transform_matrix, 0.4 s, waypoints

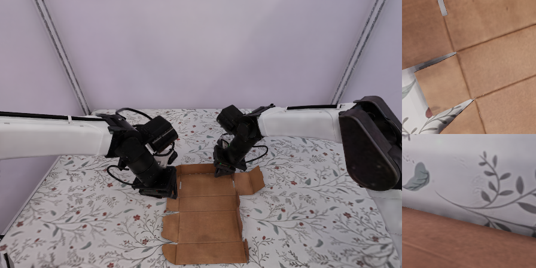R 351 -27 39, -1 45 -89, 4 -89 -45, 0. L 243 113 82, 7 -28 -96, -23 -94 26, 42. Camera -91 8 578, 77 2 -64, 2 -100 -2
right matrix: 0.999 0.042 -0.008 0.351 0.042 -0.892 0.449 -0.027 0.011 -0.449 -0.893 0.039; gripper: 0.000
left matrix: 0.970 -0.233 0.069 0.243 -0.205 -0.937 -0.282 0.113 0.131 0.259 -0.957 0.082; gripper: 0.042

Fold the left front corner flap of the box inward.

right matrix: 0.998 0.041 -0.050 0.341 0.061 -0.873 0.484 -0.019 -0.024 -0.486 -0.873 0.033
left matrix: 0.927 -0.361 0.100 0.295 -0.319 -0.901 -0.294 0.116 0.196 0.241 -0.951 0.109
